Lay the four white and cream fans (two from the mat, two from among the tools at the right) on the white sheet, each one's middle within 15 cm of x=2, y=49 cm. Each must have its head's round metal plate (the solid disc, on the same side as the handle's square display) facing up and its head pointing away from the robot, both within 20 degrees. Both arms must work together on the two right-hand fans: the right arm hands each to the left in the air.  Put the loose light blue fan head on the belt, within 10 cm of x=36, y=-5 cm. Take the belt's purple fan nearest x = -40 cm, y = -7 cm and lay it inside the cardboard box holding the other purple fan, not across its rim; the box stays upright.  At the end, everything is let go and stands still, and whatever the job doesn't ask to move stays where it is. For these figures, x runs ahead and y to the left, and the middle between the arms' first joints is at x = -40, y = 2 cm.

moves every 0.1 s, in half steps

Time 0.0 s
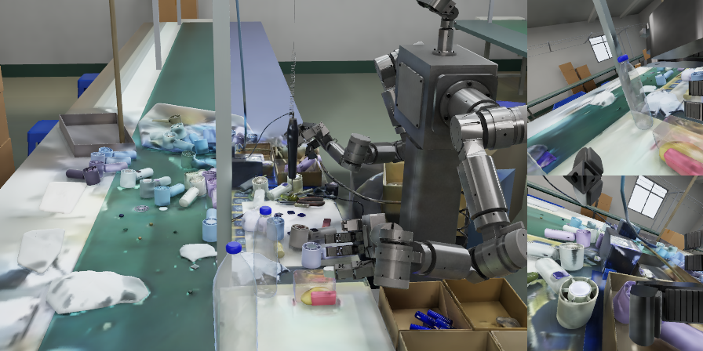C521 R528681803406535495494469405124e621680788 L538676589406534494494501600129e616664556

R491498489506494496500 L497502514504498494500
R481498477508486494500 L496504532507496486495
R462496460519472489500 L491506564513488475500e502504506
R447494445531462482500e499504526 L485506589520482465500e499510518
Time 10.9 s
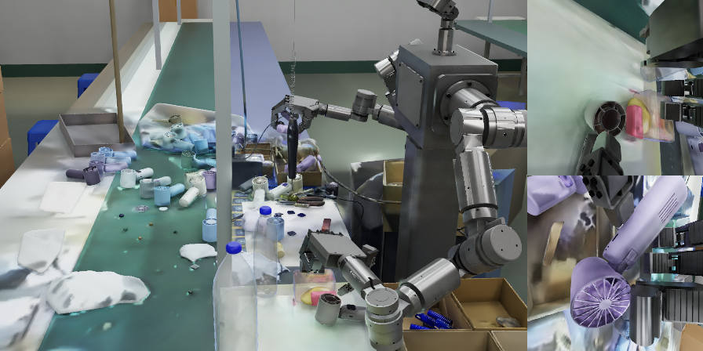C521 R524680847461592491579528445029e646671814 L537692590497599512432490573070e611663558

R532548572486530497490 L499470598500500498505
R518542539490518497490 L499488604496494498507
R505534510496506500490 L498500606494486496506
R500516500 L496502606492482498507
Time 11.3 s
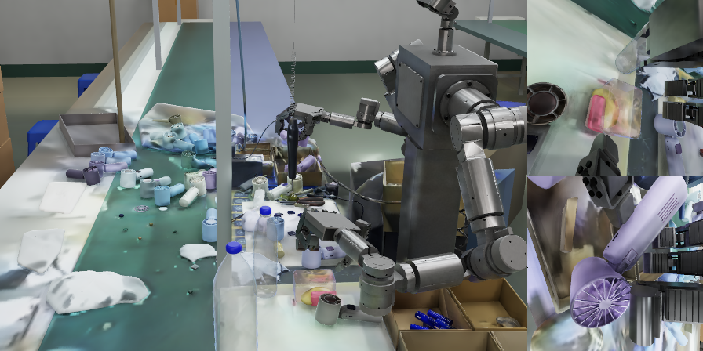C521 R527689854461592490572524435029e644673806 L537689612500600508427494569078e620670566

L494506606490476495506
L494502610492474496505
L488498610492474494500
L488498608495476490500
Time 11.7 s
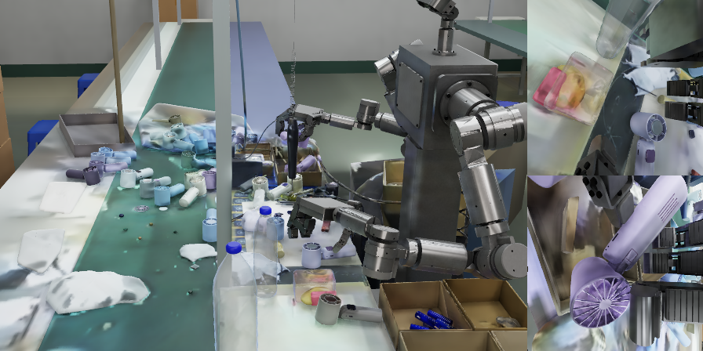C521 R527689854461592490572523435029e644673806 L536690636505600503416503553084e628676579

L483496603494476492500
L484516577494480492500
L487534555496486496500
L494532530500494498500
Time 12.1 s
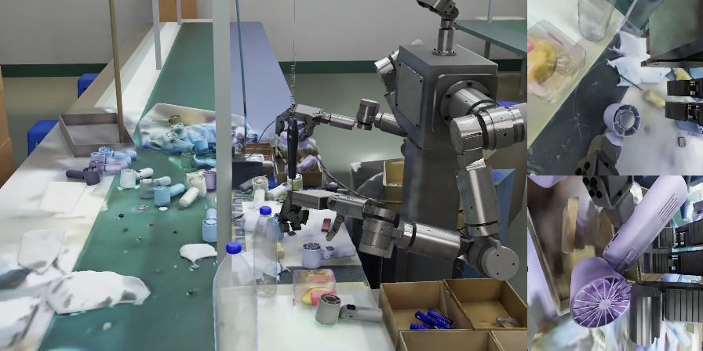C521 R527689854461592490572523435029e644673806 L533693652508600501410507543084e628679591

L498528506
L500512500e503502514
Le501502512
hold
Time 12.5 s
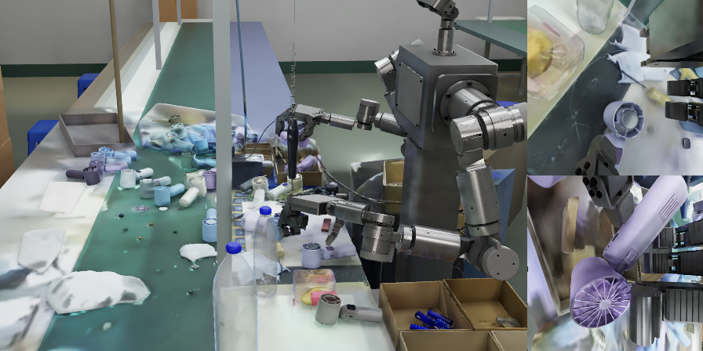C521 R527689854461592490572523435029e644673805 L533696652510600502410508542084e630679594

hold
hold
R504512500502502498490 L500512504
R508524500502506498490 L502524506500500498500
R506536500 L502534504
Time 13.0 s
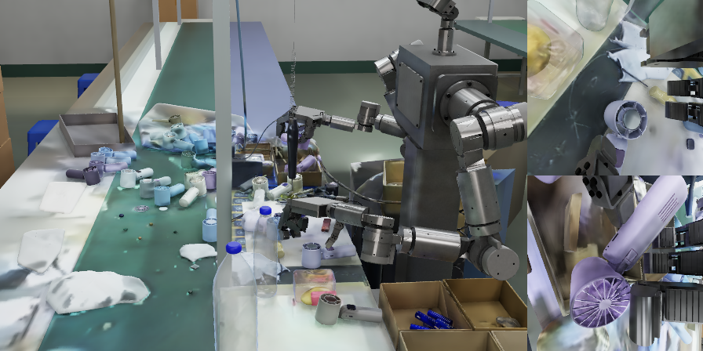C521 R528692854462592492571524434029e643674803 L533699652509600501410508542084e630679595

R502546500 L500540502
R500542500 L500536500
R500536498 L500530500
R500524498 L500520500
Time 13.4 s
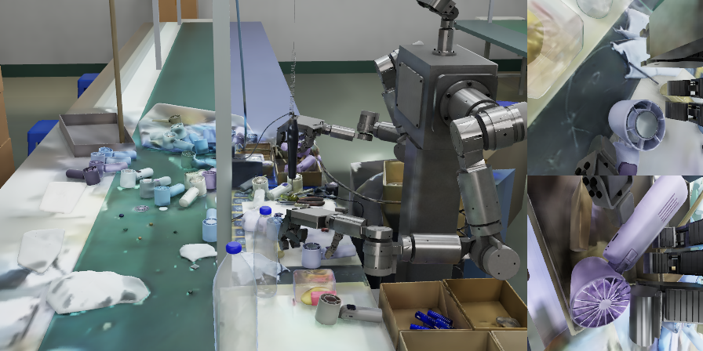C521 R528701854462592492571523433029e638675799 L533707652510600501410509542084e632679596

R500516500 L502512502
R500512500 L502506502
R500510500
R500508500
